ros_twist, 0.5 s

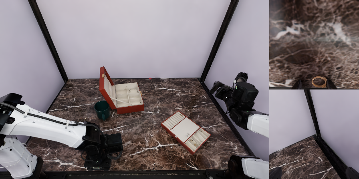R 354 -463 223, 93 -31 -18, -35 -90 -25, 96. L 57 153 14, -1 3 -100, 0 -100 -3, 37. Camera -166 5 652, 76 0 -65, -1 -100 0

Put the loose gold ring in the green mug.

right_twist: {linear: {x: 0.000, y: 0.000, z: 0.000}, angular: {x: 0.00, y: 0.00, z: 0.00}}
right_gripper: {position: 0.096}
left_twist: {linear: {x: 0.000, y: 0.000, z: 0.000}, angular: {x: 0.00, y: 0.00, z: 0.00}}
left_gripper: {position: 0.032}
